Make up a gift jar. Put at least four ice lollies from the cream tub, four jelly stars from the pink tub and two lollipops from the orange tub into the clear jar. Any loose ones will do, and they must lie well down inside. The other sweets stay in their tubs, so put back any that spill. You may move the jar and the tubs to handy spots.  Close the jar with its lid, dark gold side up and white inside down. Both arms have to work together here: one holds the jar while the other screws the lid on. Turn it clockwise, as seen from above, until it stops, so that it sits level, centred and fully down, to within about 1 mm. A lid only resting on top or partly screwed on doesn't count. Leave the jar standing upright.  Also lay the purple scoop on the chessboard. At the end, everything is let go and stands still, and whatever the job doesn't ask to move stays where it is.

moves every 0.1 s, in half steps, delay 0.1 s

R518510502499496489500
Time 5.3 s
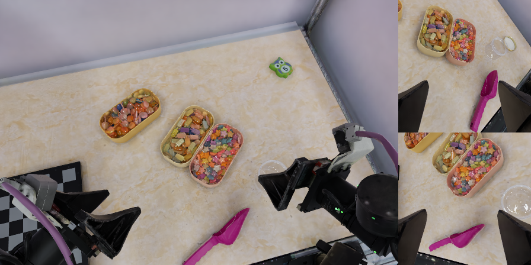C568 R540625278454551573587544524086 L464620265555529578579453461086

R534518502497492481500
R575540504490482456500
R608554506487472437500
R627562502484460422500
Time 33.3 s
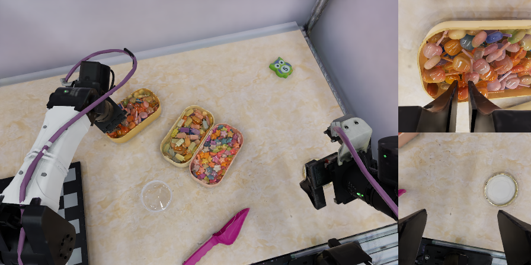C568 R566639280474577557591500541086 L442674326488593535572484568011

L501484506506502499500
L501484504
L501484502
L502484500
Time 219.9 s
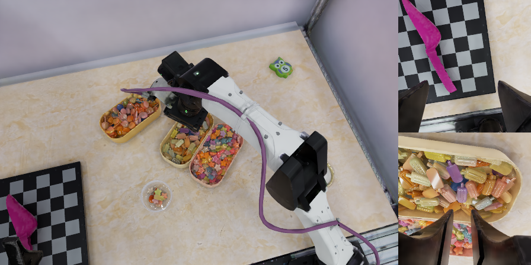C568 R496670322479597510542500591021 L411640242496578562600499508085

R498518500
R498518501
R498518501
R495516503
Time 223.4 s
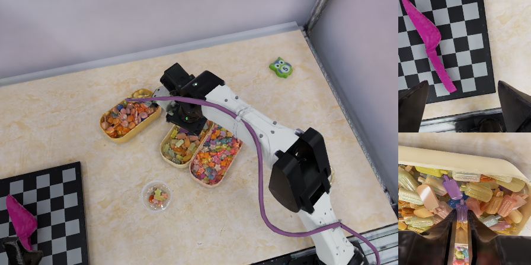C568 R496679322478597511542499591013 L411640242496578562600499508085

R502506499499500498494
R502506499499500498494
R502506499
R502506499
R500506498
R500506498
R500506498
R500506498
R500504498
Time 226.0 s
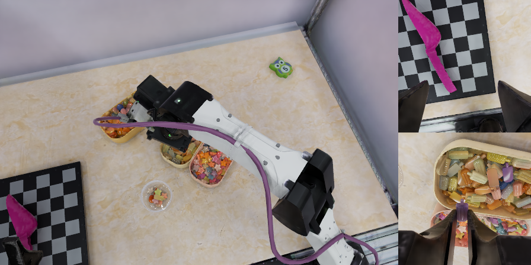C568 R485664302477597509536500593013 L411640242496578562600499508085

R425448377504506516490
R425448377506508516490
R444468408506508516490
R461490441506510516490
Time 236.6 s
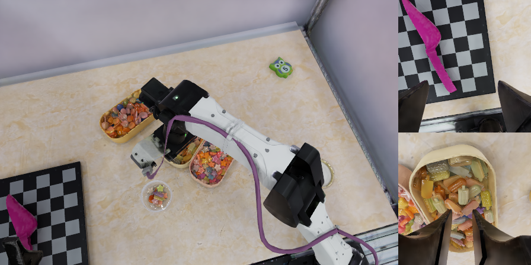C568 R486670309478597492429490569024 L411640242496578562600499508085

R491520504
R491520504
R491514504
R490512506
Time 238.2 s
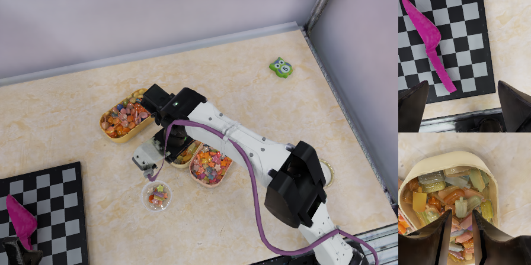C568 R485676310476597493429488569024 L411640242496578562600499508085

R499512498
R500512498
R500514498
R498512500
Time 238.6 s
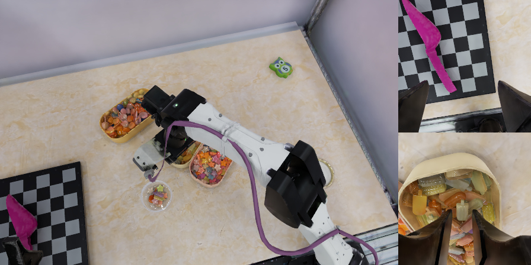C568 R485678310476597493429488569024 L411640242496578562600499508085

R498510500
R498510500
R498510500
R498508500
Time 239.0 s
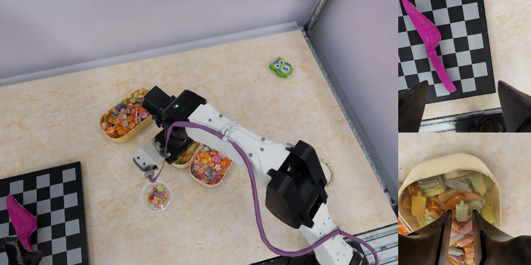C568 R485678310476597493429487569024 L411640242496578562600499508085

R498510500
R498510500
R500510498
R503510497
R503510497
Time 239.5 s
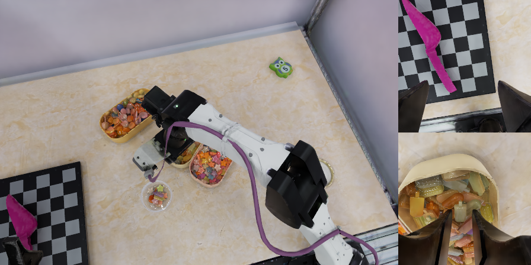C568 R485678310475597494429486569024 L411640242496578562600499508085

R501508496
R500508498
R502508499
R501508496
R500508498
R500508498
R500508498
R500508498
R502508499
R500506498
R500508498
R500506498
R500506498
R502506499
R500506498
R500506498
R500506498
R500506498
R500506498500500498481
R500506498500500498481
R500506500500500498488
R498504501502500500494
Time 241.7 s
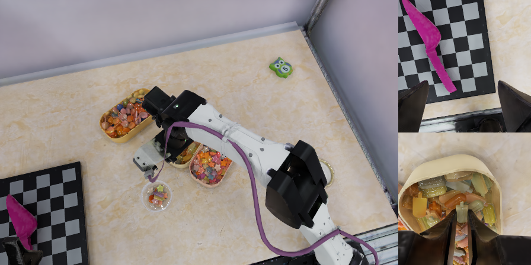C568 R485678310476597493429488570013 L411640242496578562600499508085

R498504501502500500494
R500504502502500500494
R498504501
R500504502
R500504502
R500504502
R500504502
R500504502
R500504502
R500504502
R500498502
R500492502
R498464501505500503490
R498434501507500506490
R497396503511500513490
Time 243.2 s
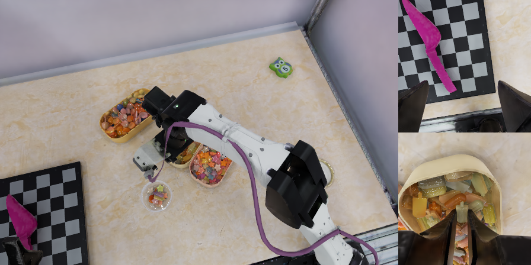C568 R485678310476597493429488570013 L411640242496578562600499508085

R497358503516500518490
R496350507518502519490
R496346509518504519490
R485364478510532517490
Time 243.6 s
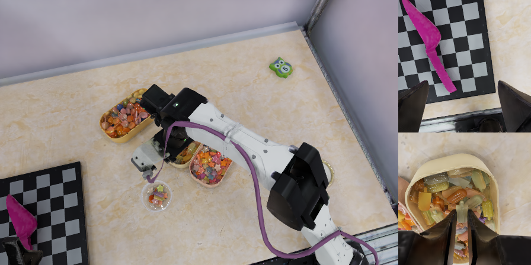C568 R484672309475596493429486570013 L411640242496578562600499508085

R477390443499562514490
R471414410491588512490
R467424401489602512490
R470430406489614512490
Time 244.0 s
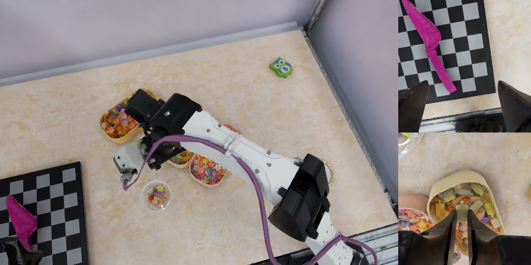C568 R479666298472596495448489585013 L411640242496578562600499508085

R471432419491620512490
R471434427490626514490
R469436426490626514490
R476456449496604516490
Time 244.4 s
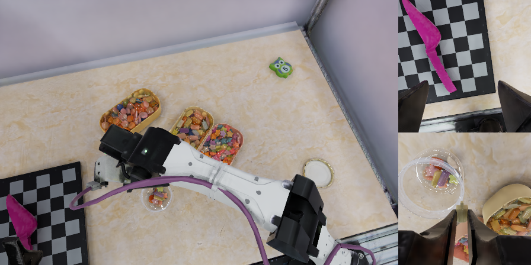C568 R473666280474597499495499600013 L411640242496578562600499508085

R482476471501582515490
R492474500507554514490
R492454523512536517490
R488436534518520521490
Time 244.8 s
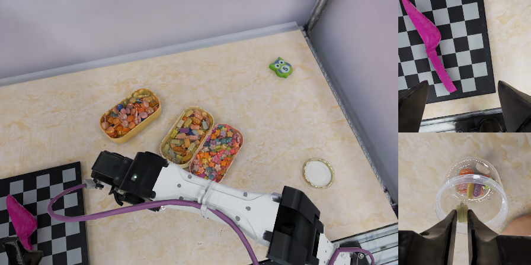C568 R472671270478597501530505595013 L411640242496578562600499508085

R490432533518512519490
R494430532518508517490
R496428532519508515490
R497432528517506514490
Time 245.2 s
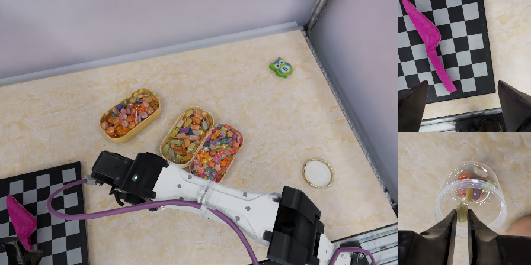C568 R471671271476597504535504594013 L411640242496578562600499508085

R497446522512504511490
R497466514506502508490
R498488508
R497500503
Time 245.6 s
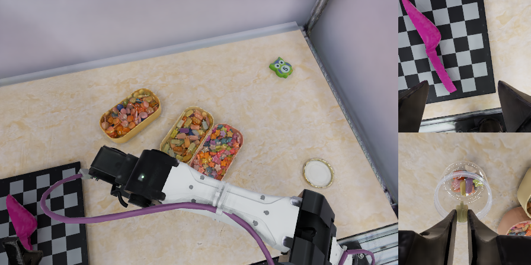C568 R470663274471595511536501593013 L411640242496578562600499508085

R496500501
R496500501
R496500501
hold
R500506500
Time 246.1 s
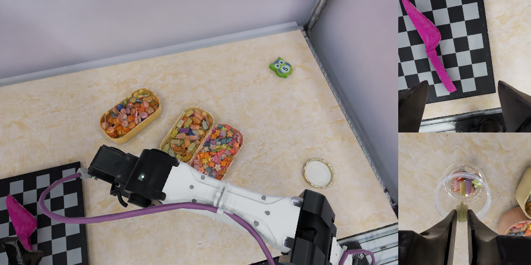C568 R470662274470595511536501593013 L411640242496578562600499508085

R500508498
R500508498
R500508498
R500508498
R502508499
R502508499
R502508499
R502508499
R502508500
R502520500
R502534500
R502546500
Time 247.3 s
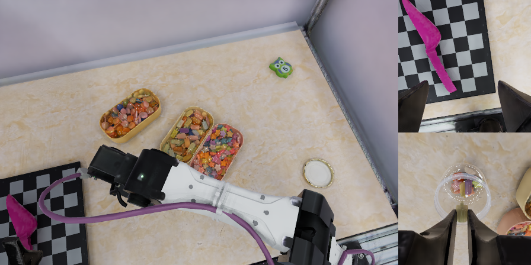C568 R470663274470595511536501593013 L411640242496578562600499508085

R502554499
R502550500
R498534501
R498530501
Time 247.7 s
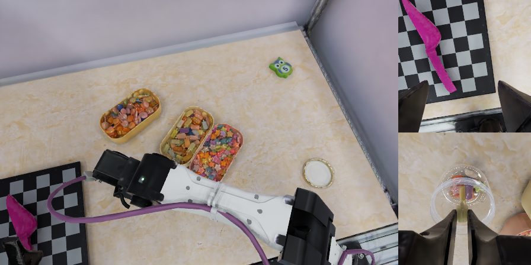C568 R470669274471595511536500593013 L411640242496578562600499508085

R498528501
R500530500
R502530500
R502532500
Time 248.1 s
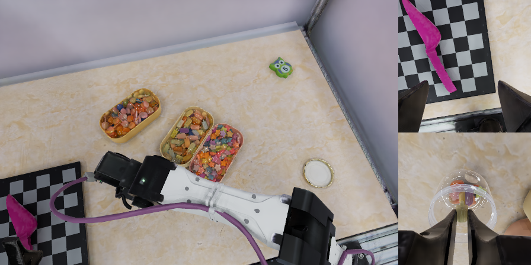C568 R469671274470595511536500593013 L411640242496578562600499508085

R504534499
R504528499
R504524499500500500514
R504518499500500500508
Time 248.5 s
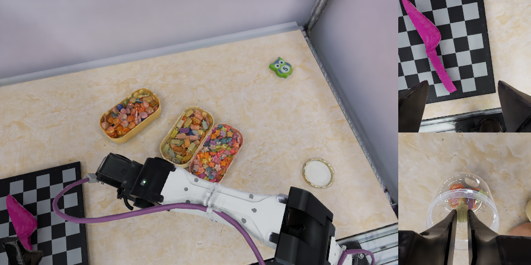C568 R469674274470595511536500593013 L411640242496578562600499508085

R504514499500500500506
R504512499
R506512499
R506510499
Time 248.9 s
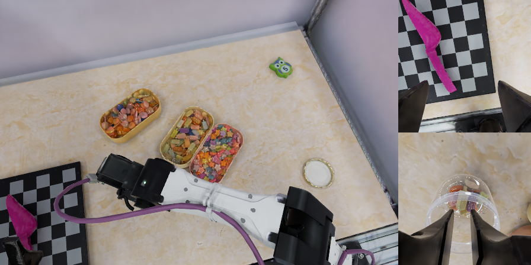C568 R469675274470595511536500593020 L411640242496578562600499508085

R504504501
hold
R498494501
R500496500
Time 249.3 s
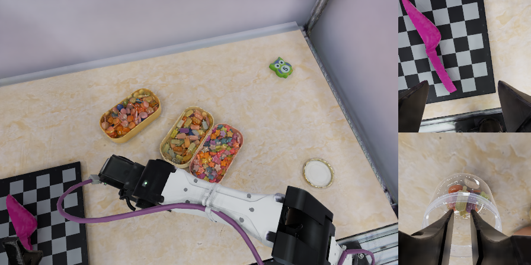C568 R470677274470595511536500593020 L411640242496578562600499508085

R500496500
R500496500
R500496498
R500496500
R500496500
R500496500
R500496500
R500496498
R500496500
R500496500
R500496500
R500496500
R500496500
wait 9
R500480500
R500462500
R498422500
R493384502
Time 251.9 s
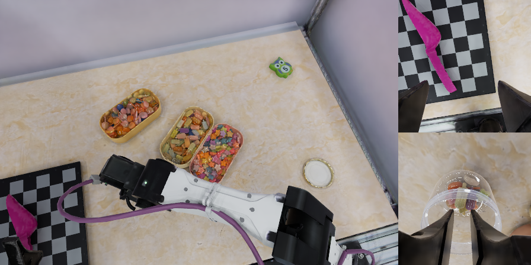C568 R471675273472595511536500593020 L411640242496578562600499508085

R495388503501502502505
R506414501500504500505
R535462519493538494500
R554492540488572491500
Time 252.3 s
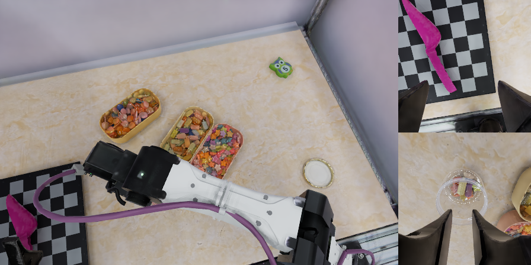C568 R468659275467594512537501593024 L411640242496578562600499508085

R560498564487602495500
R562496581490618498500
R558494582492624498500
R555492579494626501500
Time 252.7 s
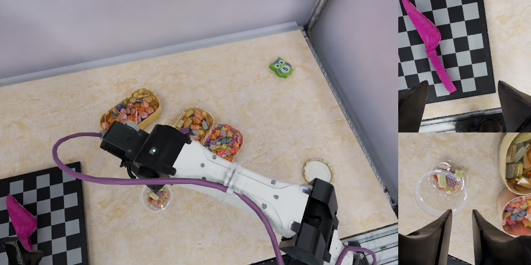C568 R477659284477596517571505570024 L411640242496578562600499508085

R551492576496626501500
R553502577494628499500
R555510577493628496500
R557518578491628494500
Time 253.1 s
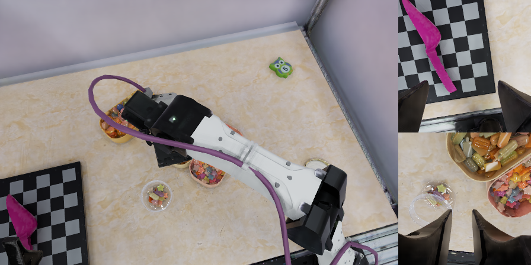C568 R485655295487596523598509519024 L411640242496578562600499508085

R556544574488624491500
R557562568486618488500
R545590544489588487500
R529606526493558488500
